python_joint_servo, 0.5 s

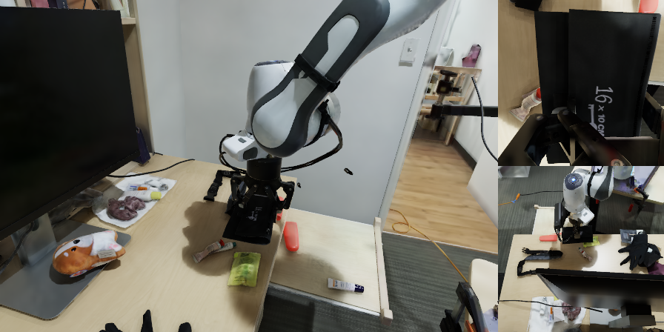R joints -27 30 14 -122 -11 151 -117, 557 -121 99, -1 0 -100, -92 -39 1, 65. Camera 266 379 526, 49 -74 -46, -82 -57 5
arm.servo_j([-0.463, 0.516, 0.238, -2.122, -0.199, 2.628, -2.039])
arm.gripper.move(0.065)

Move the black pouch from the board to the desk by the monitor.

arm.servo_j([-0.189, 0.752, 0.224, -1.713, -0.222, 2.461, -1.756])
arm.gripper.move(0.024)
